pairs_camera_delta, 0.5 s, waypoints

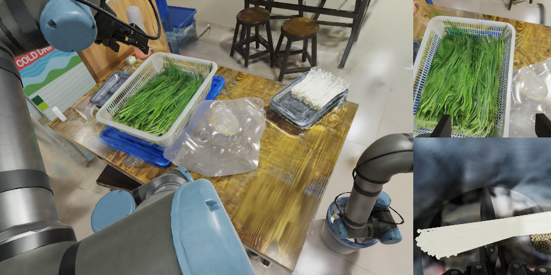R 689 446 1215, -2 65 76, -32 -72 62, 17. L -198 -234 661, 27 16 95, 94 16 -30, 88. Camera 1472, -15 -61 -78

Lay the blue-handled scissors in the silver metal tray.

R: position x=+0 y=-12 z=-13 rotation rx=+4.6 ry=-0.3 rz=-10.2 grip=-17
